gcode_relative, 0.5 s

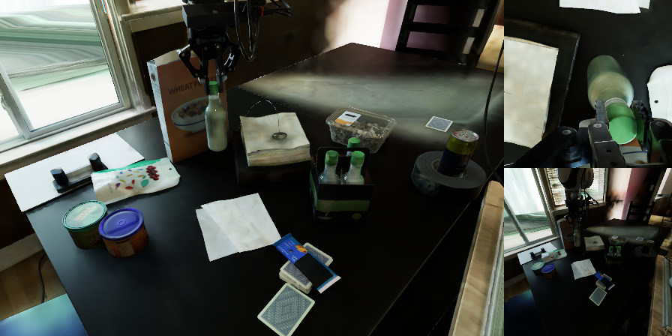R 677 26 263, 1 2 -100, 52 85 2, 25. Camera 198 505 534, 50 -63 -59, -80 -60 -3

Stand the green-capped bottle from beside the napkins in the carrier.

G91 G1 X-55.3 Y-21.4 Z47.0 A-0.1 B0.1 C-2.7 S0.1
